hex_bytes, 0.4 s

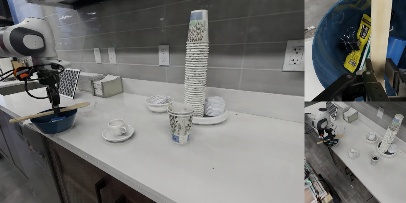R -422 246 668, -3 100 -1, -63 -1 78, 23. Camera 332, -2 33 95, 100 5 0

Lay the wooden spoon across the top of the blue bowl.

7FD7F87F380A80A809878
